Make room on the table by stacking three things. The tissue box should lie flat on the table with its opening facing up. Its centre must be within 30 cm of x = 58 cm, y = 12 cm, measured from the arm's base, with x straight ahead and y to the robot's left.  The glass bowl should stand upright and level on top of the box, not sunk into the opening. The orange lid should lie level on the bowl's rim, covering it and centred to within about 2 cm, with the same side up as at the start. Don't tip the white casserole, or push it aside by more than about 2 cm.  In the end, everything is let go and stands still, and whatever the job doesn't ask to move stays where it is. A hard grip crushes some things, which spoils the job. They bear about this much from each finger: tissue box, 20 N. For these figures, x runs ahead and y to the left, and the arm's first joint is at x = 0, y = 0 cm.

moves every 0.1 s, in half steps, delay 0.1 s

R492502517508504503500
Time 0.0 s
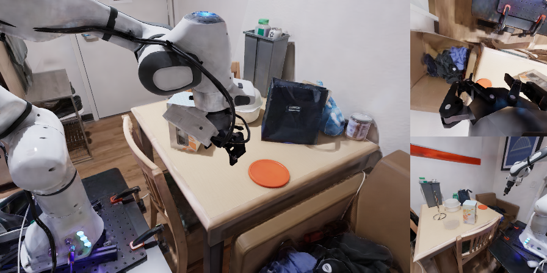C535 R510604380511599510433500575088e388506352

R485504536517508506500
R473506568532516512500
R462508592542522514500
R453508612551528517500
R447506623555532518500
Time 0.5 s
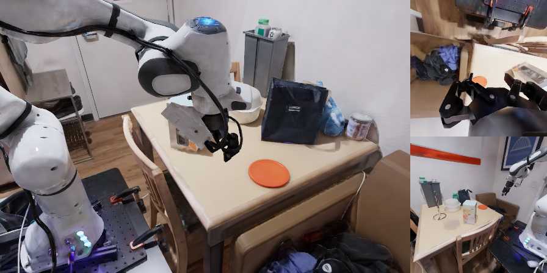C535 R506605390506597524439485578088e389507351

R446504631559534520500
R444502633561536520500
R442502631563536519500
R441502629563538519500
R440500630563536519500
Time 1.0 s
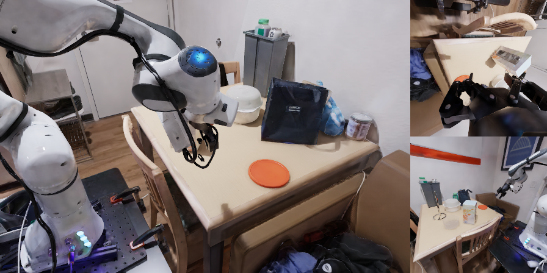C535 R497608414502583556460449576088e391508345

R439500628563536519500
R439500628563534517500
R441500625563532517500
R441502623561532518500
R440502622561532520500e621536443
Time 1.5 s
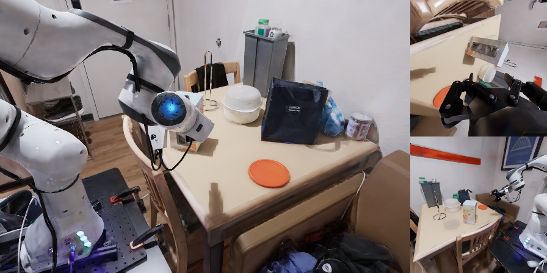C535 R487610440509555583485418556088e399512334

R445500613557530518500e607516487
R454500605555530517500e589494532
R468498589546526512500e570484551
R482502573535522507500e555476563
R500508542519514503500
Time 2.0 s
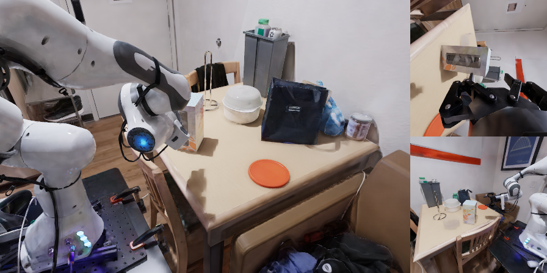C535 R477610458517529594502404529088e415515330

R509508519508508499500
R513502506504504497500
R516496502503504495500
R514494502504504497500
R512494502
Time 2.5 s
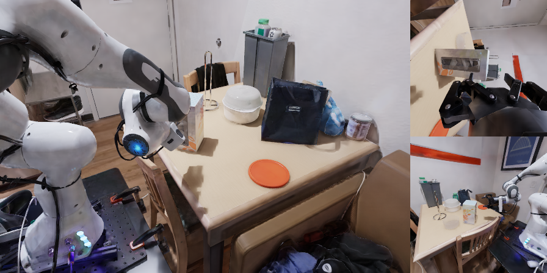C535 R476611463521522595506402521088e419512336

R508496503
R505498503
hold
hold
hold
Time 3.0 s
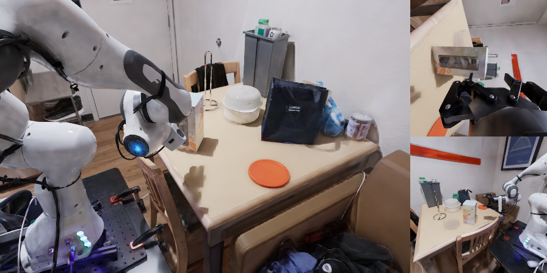C535 R477610463523521595505402520088e419512337

hold
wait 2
R494500517502502500500
R491500536504504499500
R486504557504506497500
R484510571502506498500
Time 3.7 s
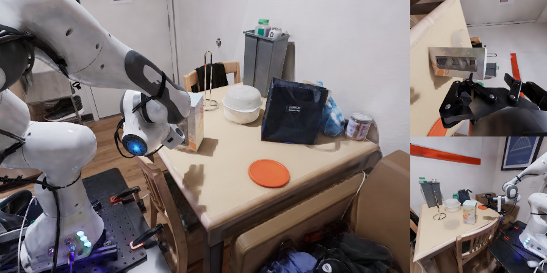C535 R477609466525518595506402517088e420511339

R492514572502504498500
R498516569
R507518566499500496500
R515518561
R516516554502498498500
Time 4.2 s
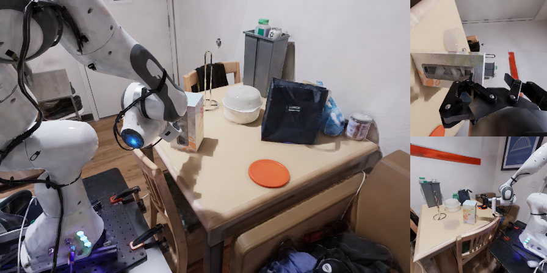C535 R475610477528515595505401514088e423507353

R515512548504498499500
R508498531508498503500
R502486516512498502500
R498474502517498504500
R497466492521500503500
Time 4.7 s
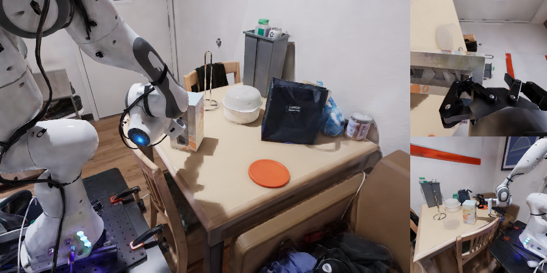C535 R478609485528509596499400509088e422505368

R492460487525498503500
R485456482530498500500
R481454476532496498500
R478454475534494495500
R482460470532490496500
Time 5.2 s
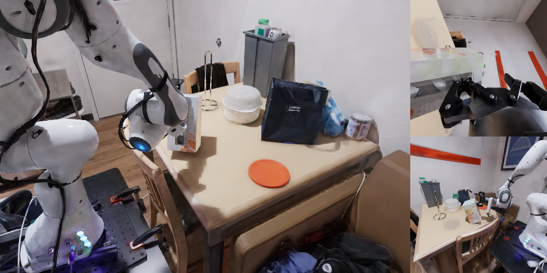C535 R480600484530492595496400492088e422505369

R485464468530488496500
R496478460524482499500
R506488455519476503500
R515500449513470506500e483510620
R521510447509468507500
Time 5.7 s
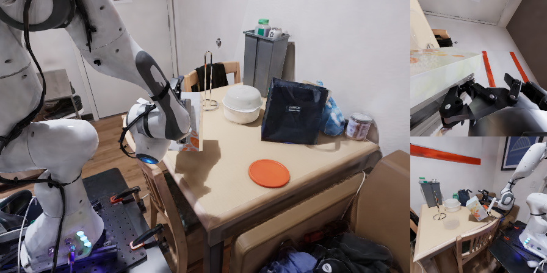C535 R481593476525472593490404474088e421506377

R527516448505466507500
R528524452501464508500
R528530454499462510500
R528532454499462510500
R530532451500462512500
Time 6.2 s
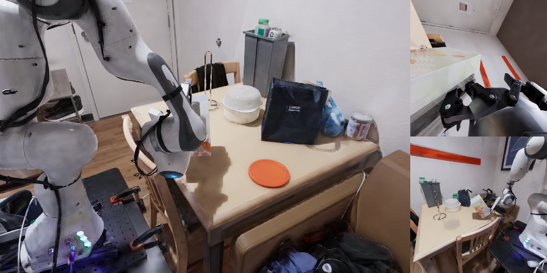C535 R489590465511465593491407466088e422511400

R531530451500464512500e589574574
R533528449502464514500e596572551
R535522449504466514500
R537518446506466513500
R539516444506466513500
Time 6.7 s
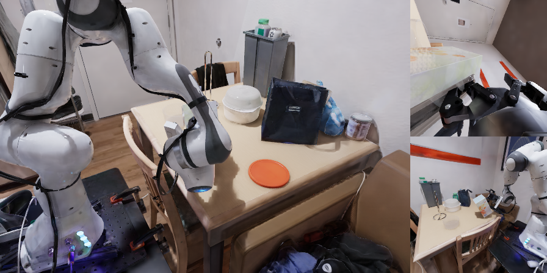C535 R495593455497463593497407463088e435523413

R535514449506466511500
R533514451506468511500
R527512460504472512500
R520510469504474512500e560538481
R511506480502480512500e542522480
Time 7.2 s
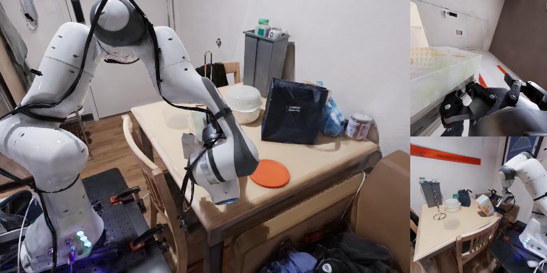C535 R502594446485460590501409459088e448534415

R504502487502484512500
R499498490502488512500
R497496492502490512500
R497496492502492512500
R497494492502492512500
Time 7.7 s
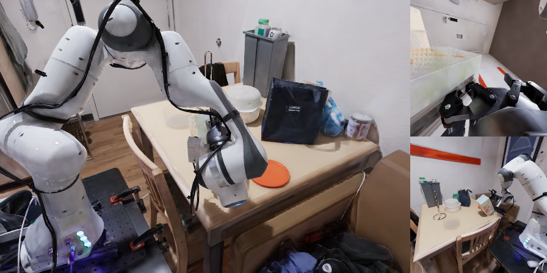C535 R503595445481460590503409460088e452537415

R499494492504494512500
R501492494503496508500
R501494496
R500494500
R498494502
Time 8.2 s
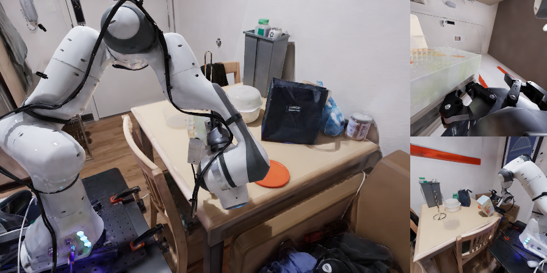C535 R503595443480458588510409459088e454537413

R498494502
R498494502
R498496502
hold
hold
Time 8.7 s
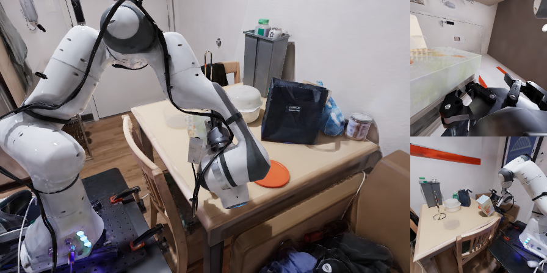C535 R503594444479457588510410459088e454537413

hold
hold
hold
hold
hold
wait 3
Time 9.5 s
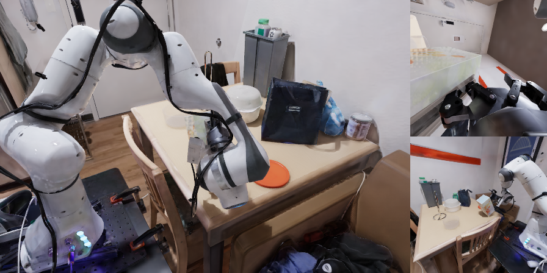C535 R503594443480457588510410458088e454537413

hold
hold
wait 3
R500512502
R501522504
R496530513
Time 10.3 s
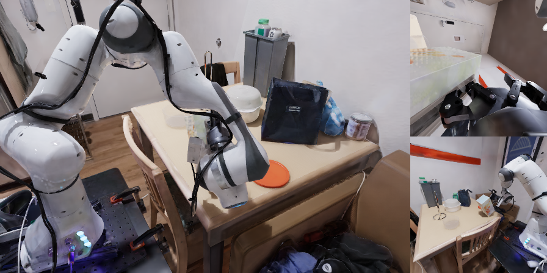C535 R503595444480458588510409459088e453537413

R495534521
R489532538500498498500
R487528550
R480526574493496493500
R474524590487496492500
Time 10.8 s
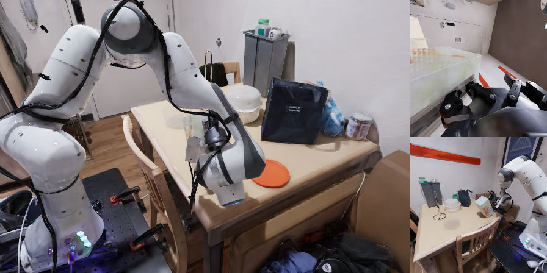C535 R501598450479458588512409460088e452537414

R467528612474496488500e438460517
R465530622466496487500e422444509
R463532624462496485500
R460532619460496486500
R459542613458496486500
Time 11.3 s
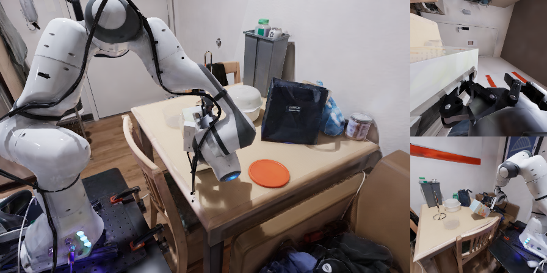C535 R494606472473478594507402479088e440531419

R459550609458494486500
R462558604458496488500e432470504
R466566604456498488500e438478505
R473568597458498488500
R475566594460498487500
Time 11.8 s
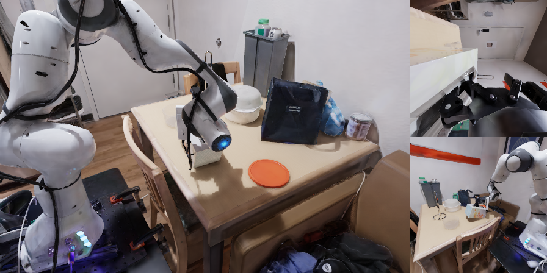C535 R486617494470508595498400507088e425524420

R480566586464498487500
R483568579466498489500
R488566570470500488500
R493566566472500490500
R504558540475500491500
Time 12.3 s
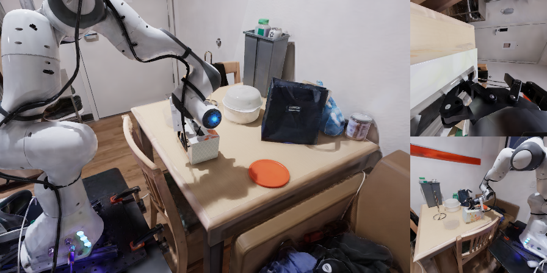C535 R480627508471530591491405529088e417523422

R513550518477500491500e488522528
R524520484470498490500e486496498
R530492457466496489500
R521442465453494482500
R508398483444492478500
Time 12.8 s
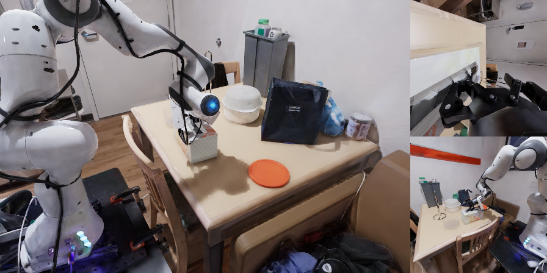C535 R482632507473549583486413547088e412522422

R473404526441480468460
R444428562440470462460e437476470
R427472585442458458461e435514523
R423508596439454454470
R427528597436450450479
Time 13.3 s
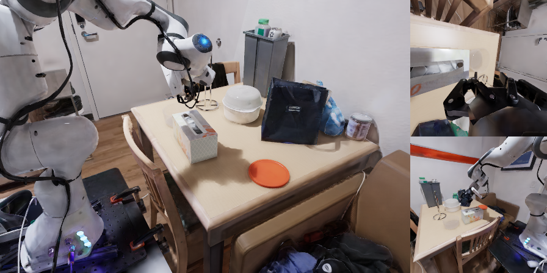C535 R474617512474578556462438568062e403515412

R435542598434450447489
R434556602430450447500
R434564602428450448500
R436596608430458449500e457660641
R441624611434466449500e477682641
